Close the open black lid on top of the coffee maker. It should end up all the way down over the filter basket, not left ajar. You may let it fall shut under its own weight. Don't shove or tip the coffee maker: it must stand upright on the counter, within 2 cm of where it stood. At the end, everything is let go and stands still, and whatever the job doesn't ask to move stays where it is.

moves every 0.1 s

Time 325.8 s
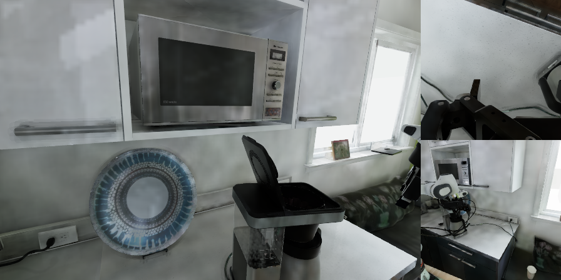C511 R638568379494596528426515434087e667512242

R487484499501497500460
R473467497503495500460
R460453495504492500460
R452445492504491500460
R449446491503491501460
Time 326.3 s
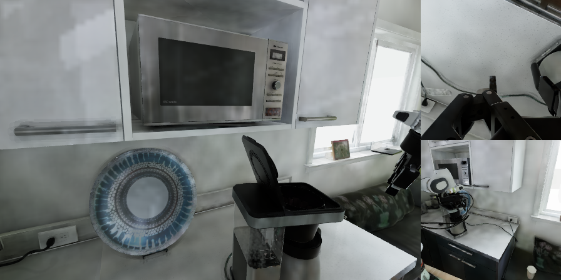C511 R627557378493594533433520429048e667512243

R449448491503492501460
R451454491503492501460
R452459492502492500467
R455464494502492500477
R456468495502492500488
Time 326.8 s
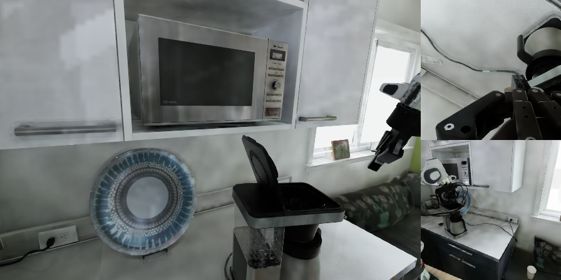C511 R609541375489591539442526423001e667511245

R457470496502492500500
R457472496501492500500
R457473495501492500500
R456474495501492500500
R456475495502491500500
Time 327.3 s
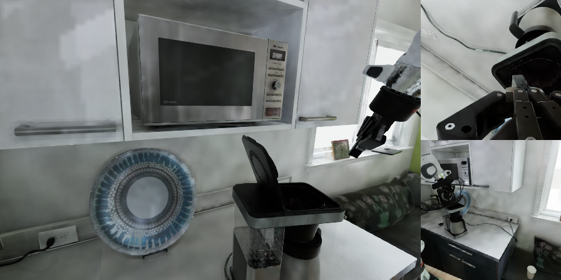C511 R593532373485589542451530419000e666509249

R455475495502491500500
R455476496502491500500
R454477497503491500500
R453478497503490500500
R451479498503490500500
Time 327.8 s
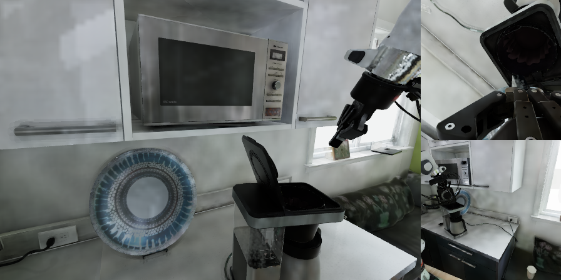C511 R578525370481587545460535415000e663506253

R450479499504490500500
R449480500504489500500
R449481501504489500500
R449482501505489501500
R449483501505489501500
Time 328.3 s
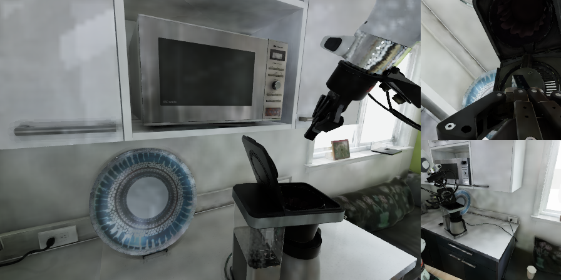C511 R560520368476585547470540413000e658504258

R449484500505489500500
R448485500505489500500
R448486501505490500500
R448488502506490500500
R448489502506490499500
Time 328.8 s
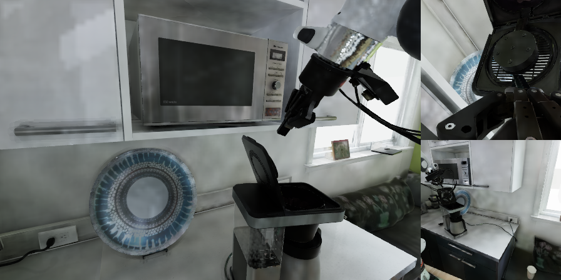C511 R542518366470583548481544412000e652502264

R452490503506490499500
R457491503506491499500
R463491504505492499500
R474491505504495499500
R478492505504495500500
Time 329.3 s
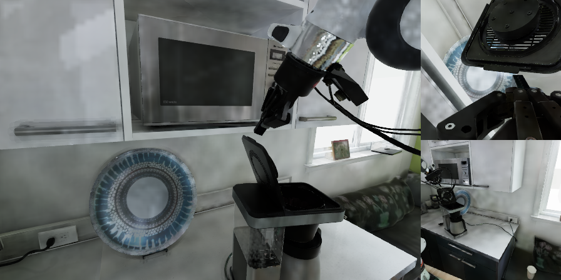C511 R529517364467581548489547413000e646501269

R481492505504496500500
R482493504504496500500
R483493504504496499500
R486493504503497500500
R487493504503497500500
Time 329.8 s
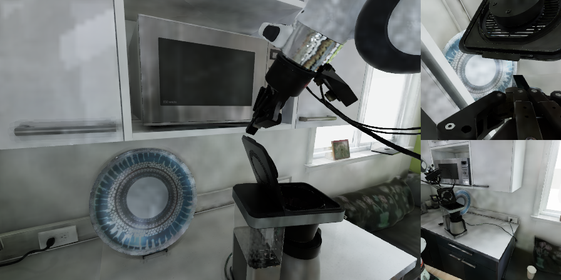C511 R525517364465580549491549413000e644501270

R487494504503497500500
R486494504503497500500
R487494504503497500500
R488494504503497500500
R491493504503498500500
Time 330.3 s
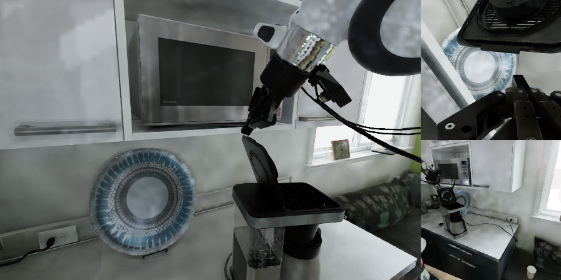C511 R522517364465580549493550413000e643501271

R493493505503498500500
R494493504503498500500
R495493504503499500500
R495494504
R495495504
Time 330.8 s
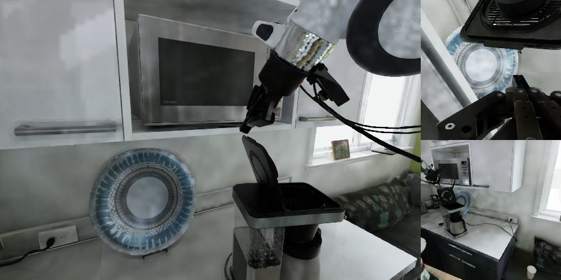C511 R521516364464579550494551414000e643501272

R496497503
R498498502
hold
hold
hold
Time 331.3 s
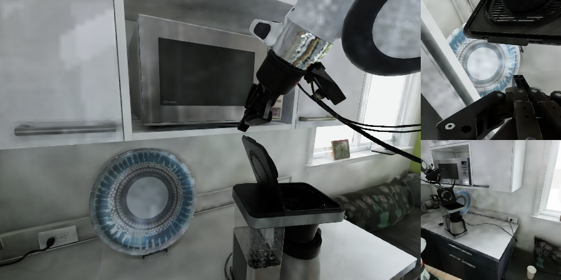C511 R520516365464578550494552415000e642501273

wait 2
R500514496
R498528492
R498539490
R501545489
R509541489
R517535490
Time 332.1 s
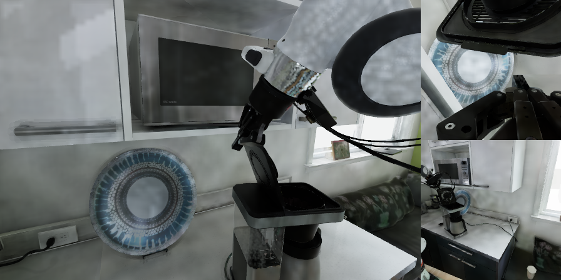C511 R517527364464579549497552415000e642501272

R527520493
R535508496
R541499499
R543495500
R544496500
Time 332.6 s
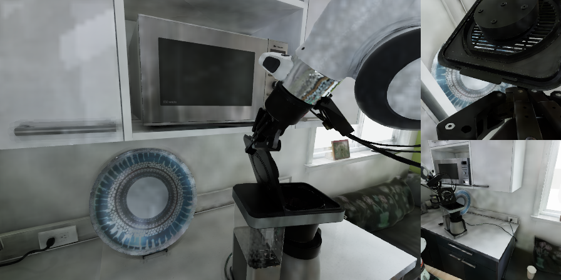C511 R527529365465578552495554416000e648501267

R545498499
R546502498497499501500
R544505497497499501500
R540507495496499501500
R534509493496499501500
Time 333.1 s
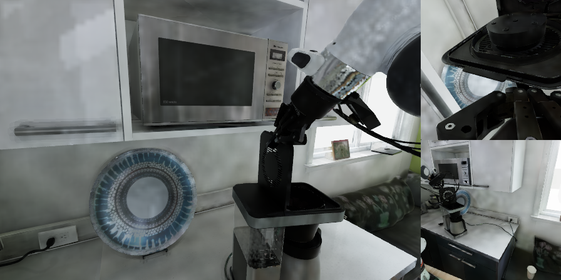C511 R540526368465577553495555416000e656503262

R528510492496499501500
R524511491496500501500
R520511491496500501500
R518510491496499501500
R517510492497499501500
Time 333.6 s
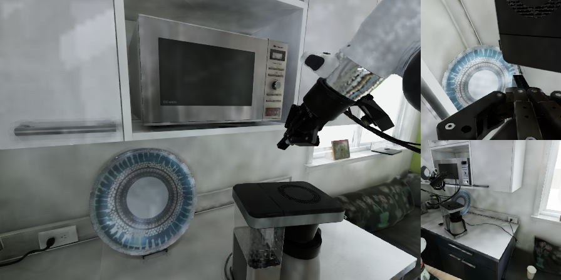C511 R546527369465578553495554416000e659504260

R517509492497499501500
R517509492497499502500
R514508492497500502500
R511508492496500502500
R507507491496499502500
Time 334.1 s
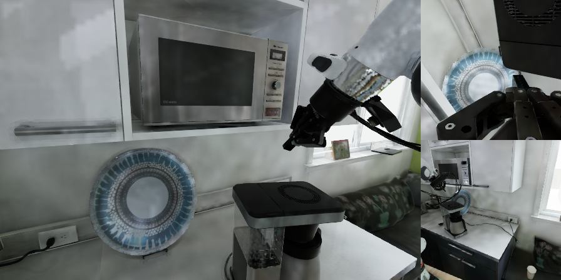C511 R550528369465578553495554416000e661504259

R506507492497499502500
R505507492497499502500
R505507492497499502500
R505506493497499501500
R504503495
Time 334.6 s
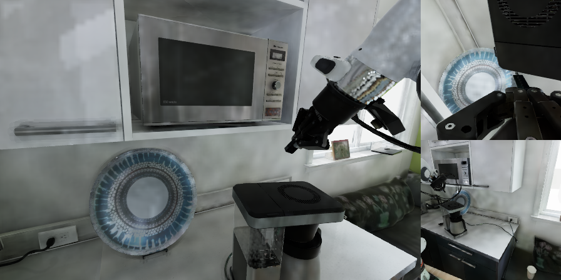C511 R551529367464578550495552415000e662505258

R502502497
R501501498
hold
hold
hold
hold
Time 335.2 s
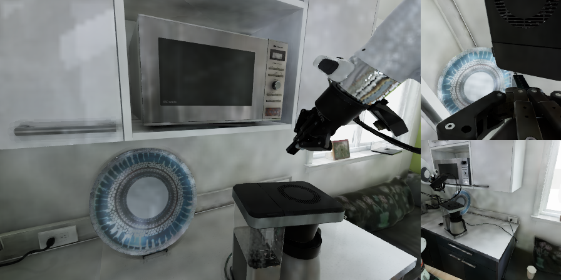C511 R551530367464579550495552415000e663505257

R506487492500501500540
R512474484500501500540
R517461477500501500540
R519453472500500500540
R519452471500500500540
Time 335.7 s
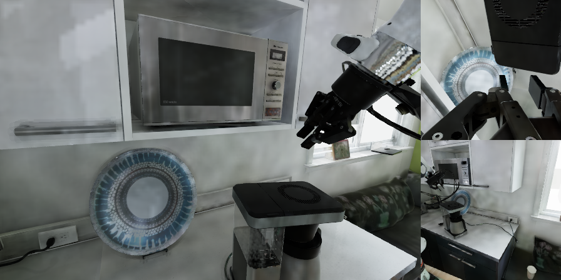C511 R556520360463579550495552414036e667507254

R518453472500500500540
R512467481500501499540
R505481490500501499536
R499492498500501499526
R497497502500501499517
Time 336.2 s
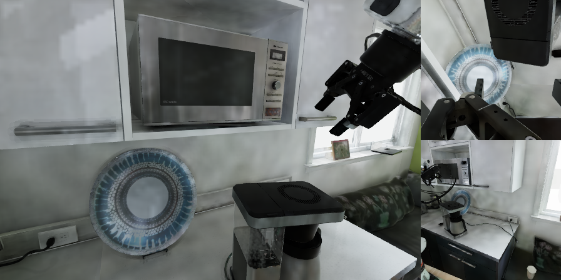C511 R561510354463578550495552415080e670509252

R496498503500501499507
R496498503
R497497503
R498497503
R500497503
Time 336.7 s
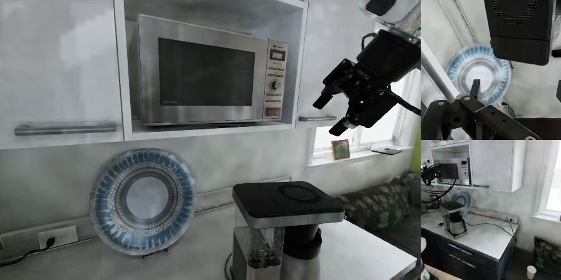C511 R560510354463579550495552414087e669508252

R501498502
R502499502
R502500501
R502500501
hold
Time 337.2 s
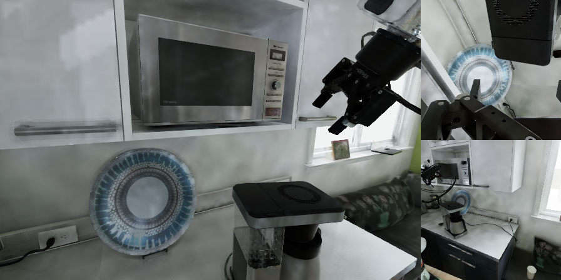C511 R560510355464579550495552415087e668508252

hold
hold
hold
hold
hold
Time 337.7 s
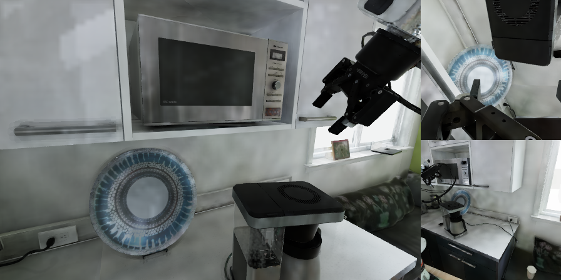C511 R560510355464579550495552415087e668508252

hold
hold
hold
hold
hold
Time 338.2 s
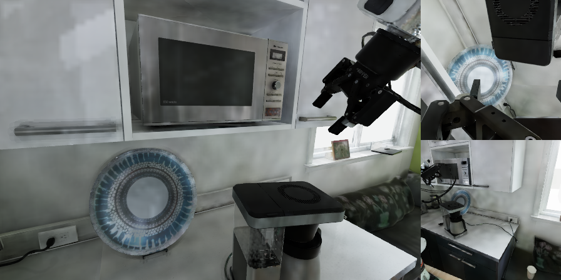C511 R560510355464579550494552415087e668508252

hold
hold
hold
hold
hold
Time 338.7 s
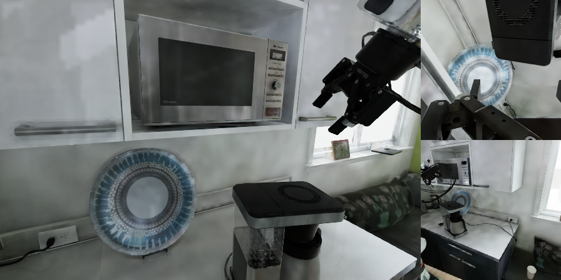C511 R560510355464579550494552415087e668508252

done
